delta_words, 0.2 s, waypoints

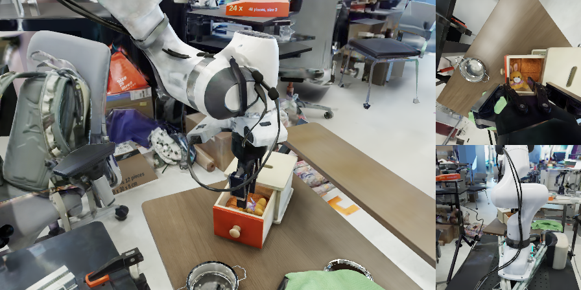R 62 483 608, -1 100 -1, 39 1 92, 48. Camera 601, 0 50 86, 100 0 0

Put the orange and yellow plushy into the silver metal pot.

R right 5 down 21 away 9 tipaway 1 tipright 1 open 1
